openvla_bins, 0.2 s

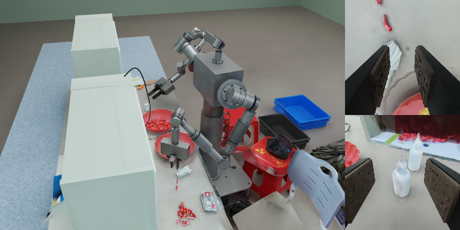R -150 -142 2234, -76 62 -21, -56 -46 68, 48. L 14 276 1660, 0 82 57, -93 -21 31, 24. Camera 1255, 0 -83 -56

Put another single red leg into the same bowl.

128 128 128 128 128 128 155 132 157 100 128 104 111 81
